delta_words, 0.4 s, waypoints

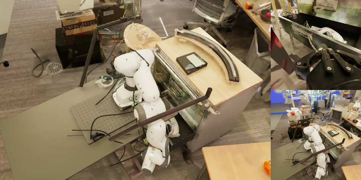R 176 1666 846, 28 32 91, 95 2 -30, 1. Camera 1239, 0 78 62, 100 0 0

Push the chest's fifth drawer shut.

R right 30 down 37 away 22 tipnear 5 cw 7 tipleft 1 close 1
